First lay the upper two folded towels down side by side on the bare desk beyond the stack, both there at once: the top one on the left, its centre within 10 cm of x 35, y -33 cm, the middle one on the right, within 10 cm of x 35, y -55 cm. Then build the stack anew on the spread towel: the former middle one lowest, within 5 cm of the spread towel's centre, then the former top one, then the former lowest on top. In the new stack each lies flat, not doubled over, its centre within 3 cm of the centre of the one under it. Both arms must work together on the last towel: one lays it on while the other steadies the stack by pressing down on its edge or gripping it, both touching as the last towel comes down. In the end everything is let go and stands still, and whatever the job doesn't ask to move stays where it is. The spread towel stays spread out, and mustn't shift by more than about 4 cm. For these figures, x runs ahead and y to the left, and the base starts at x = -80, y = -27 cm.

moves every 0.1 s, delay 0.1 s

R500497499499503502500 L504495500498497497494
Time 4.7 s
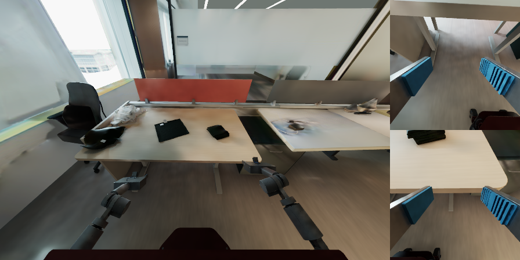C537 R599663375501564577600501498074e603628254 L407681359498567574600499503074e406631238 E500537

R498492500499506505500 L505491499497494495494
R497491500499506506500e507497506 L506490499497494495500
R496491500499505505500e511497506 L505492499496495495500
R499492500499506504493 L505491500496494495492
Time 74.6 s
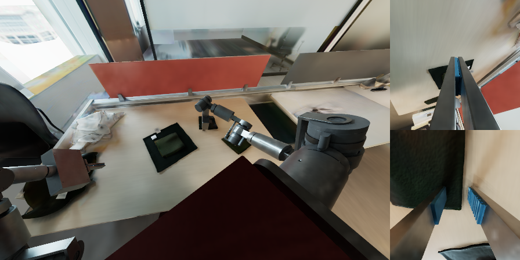C550 R519671398500599514498514401034e559598338 L391626301512588546445467577000e399606227 E466550

hold
R500500500500500500466
R500500500500500500466
R500501499500500500490
R500501499500500500492
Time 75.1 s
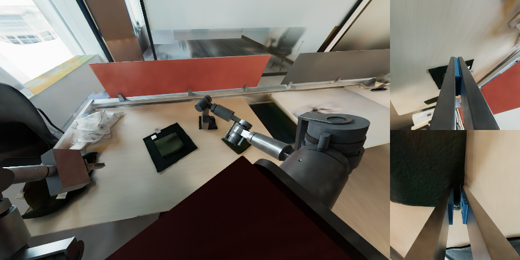C550 R518670399499599515498515401009e559598338 L391626301512588546445467577000e399606227 E466550

R500500500500500500492
R500500500500500500492
R500485502503500499492
R500470504505500499492
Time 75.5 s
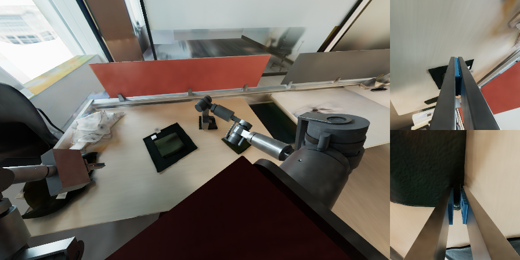C550 R518669398500599515498515401009e562599338 L391626301512588546445467577000e399606227 E466550

R501458508506500507492
R504449512507501514492
R510449518508501515492
R512452522507501515492
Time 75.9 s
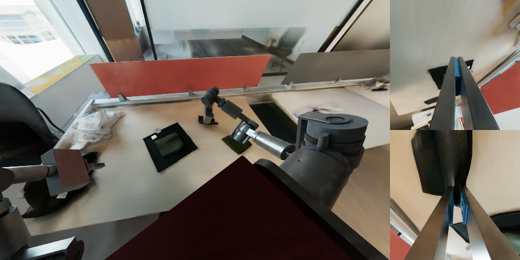C550 R520648403485595526494525403009e571599340 L391626301512588546445467577000e399606227 E466550

R515452524507502515492
R517452525507502516492
R519453527507503516492
R520453527507504516492
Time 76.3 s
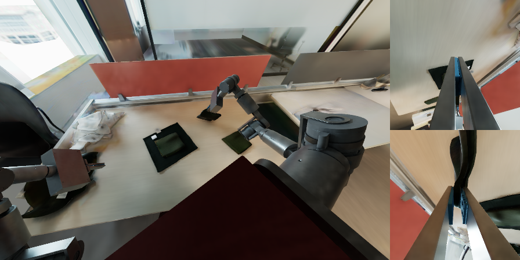C550 R527628414464586536484532407009e583597341 L391626301512588546445467577000e399606227 E466550

R516453524507504515492
R512453522508504515492
R508458519509505514492
R505463516509507512492
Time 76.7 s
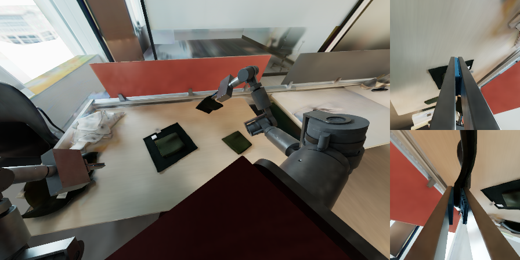C550 R532607424448570549470538413009e589595342 L391626301512588546445467577000e399606227 E466550

R503481508505504506492
R501497502
hold
hold
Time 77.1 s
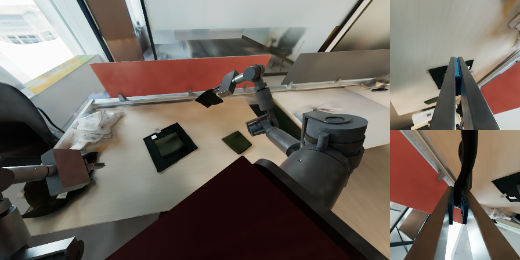C550 R533603426446565553464540416009e591596341 L391626301512588546445467577000e399606227 E466550

hold
R484504496500497500492e493503500
R444516483501490499492e476509498
R399527464502481499492e457516494
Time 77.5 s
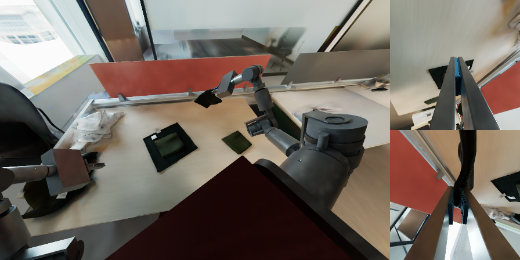C550 R523606423444565551470541414009e584598340 L391626301512588546445467577000e399606227 E466550

R373530443503475500492e446518488
R371524428504474502492e444518483
R392516428504478503492e453514481
R433507449503486503492e471508486
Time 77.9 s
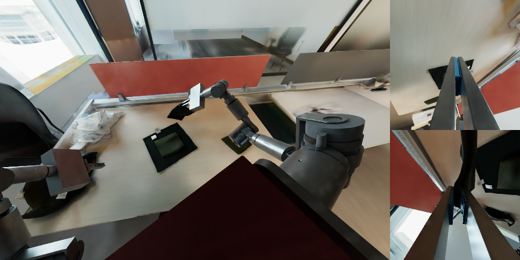C550 R469616395427562530502546411009e566603336 L391626301512588546445467577000e399606227 E466550

R476502480501495501492e489503494
R497500497
hold
hold
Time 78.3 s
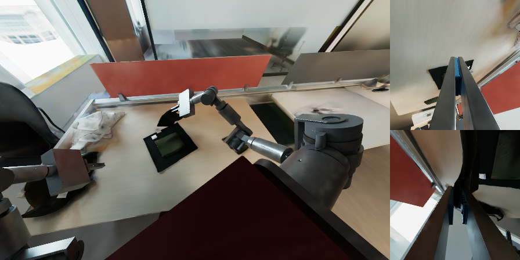C550 R464617390426561527506547412009e561605333 L391626301512588546445467577000e399606227 E466550

hold
hold
R500505497 L504501503500500499500
R501510493 L509501506500500498500
R502512491500499499492 L511502507
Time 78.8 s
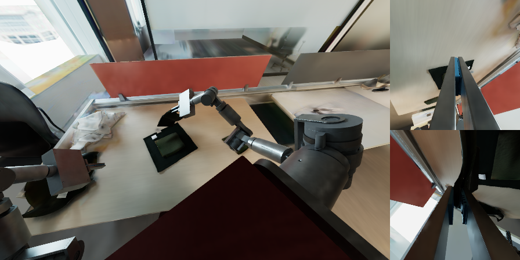C550 R464619389426561528506547412009e561606332 L393626301513588546444468577000e399606228 E466550

R502511492 L511502507500500498500
R502511492500499499492 L511502507e495498499
R502511492 L510502507e492498498
R501510493500500499492 L509502506500501499500
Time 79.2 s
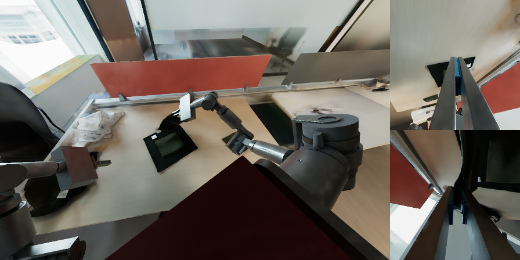C550 R465624385426562527507546412009e563609330 L397627305514588546443469576000e400606228 E466550

R500507490501500497492 L509502506
R500504487501499496492 L509503506500500499500
R499502487500498496492 L510503507499500498500
R499502487500499496492 L510503507e494498499
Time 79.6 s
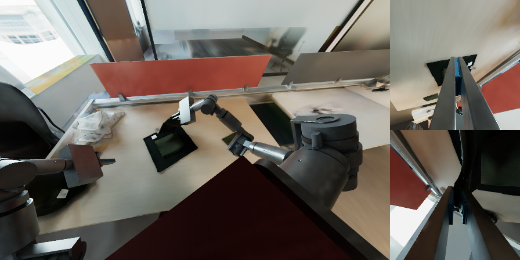C550 R465626381429566526511546412009e563610328 L401629307517588545443471577000e400606229 E466550

R499502486501499496492 L510503506e492499497
R499502486501499496492 L508504505500501499500
R499502487500499496492 L509503506
R499502489500499497492 L508502506
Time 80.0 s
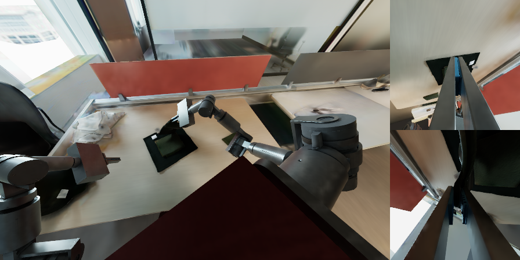C550 R465627375433570526515546413009e561610327 L405630310518587545443472578000e399605229 E466550

R499504489501499497492 L508503506500500499500
R498505487501499496492 L509504506e495499498
R498505487500499496492 L510504506500500498500e493499498
R498504488500499496492 L509505505
